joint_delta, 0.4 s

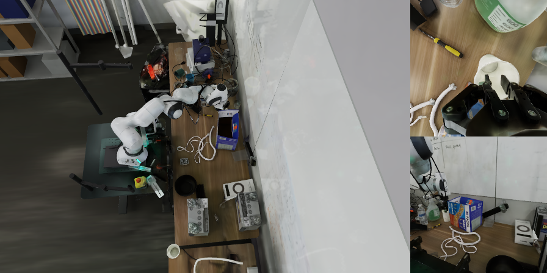R joints 39 76 -12 -55 15 135 96, 661 415 111, 7 5 -100, 94 33 8, 29. Camera 450 -806 2053, 2 45 -89, 100 -7 -1

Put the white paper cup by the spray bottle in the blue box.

R492500511502485507493526
